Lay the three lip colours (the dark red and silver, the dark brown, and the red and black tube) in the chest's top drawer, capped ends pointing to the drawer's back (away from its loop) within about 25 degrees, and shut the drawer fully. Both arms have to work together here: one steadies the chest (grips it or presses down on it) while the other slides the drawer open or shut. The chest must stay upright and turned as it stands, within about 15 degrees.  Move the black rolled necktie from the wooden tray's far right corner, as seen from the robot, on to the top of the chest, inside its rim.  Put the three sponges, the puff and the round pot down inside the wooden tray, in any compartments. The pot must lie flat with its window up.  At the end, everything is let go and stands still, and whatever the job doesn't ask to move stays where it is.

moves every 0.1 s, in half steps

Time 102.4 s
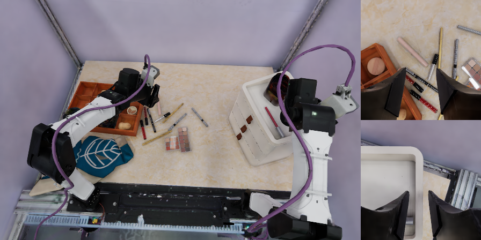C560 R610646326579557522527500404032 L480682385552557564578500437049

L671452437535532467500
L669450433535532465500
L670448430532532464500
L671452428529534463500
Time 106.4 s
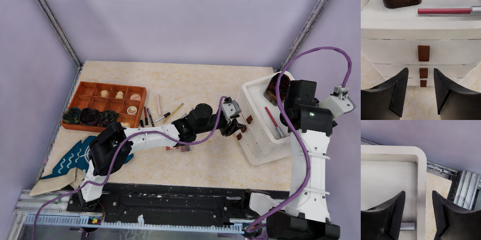C560 R611651328578558523529499404045 L565671349596508528528500404041

R527542516506496499500 L546518506497500508500
R524530514506498499500 L540514495496502506500
R516518506506500499500 L527508492497504503500
R511514500504502500500 L521500493500502500500
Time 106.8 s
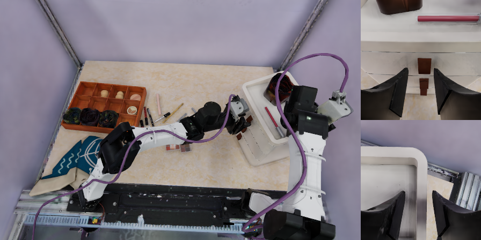C560 R615657329579558522528498404045 L571672351596509528528500404041

R505510498 L513500490
R504504498 L509502490
L506504489
L504504489
L504504489
L504504489
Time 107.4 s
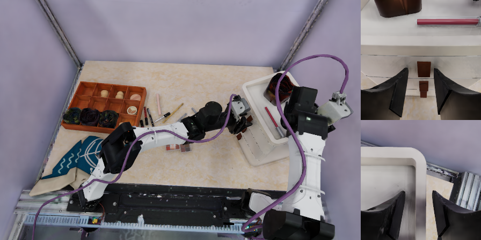C560 R615658329579558521527499404045 L572671351596508528528500404041

L504504489
L503504492
L501504497
hold
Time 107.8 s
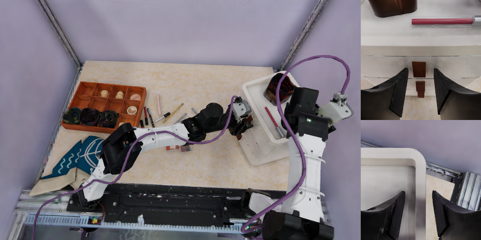C560 R615658329579558522527500404045 L573671349596508527527500404041

L499502503
hold
R502502499500500500460 L499500503500500500460
R502502499500500500460 L499500503500500500460
